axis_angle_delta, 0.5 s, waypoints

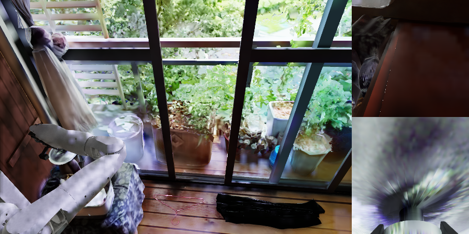R 574 77 678, 33 -7 -94, 26 97 2, 40. L 196 319 845, -2 1 -100, -5 100 1, 89. Camera -262 -742 1707, 73 13 -67, 12 -99 -7

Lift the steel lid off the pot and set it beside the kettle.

right position: 2.6 6.2 -1.5; rotation: -0.59 -0.14 -0.80 1.4; gripper: 0.0
left gripper: 8.9
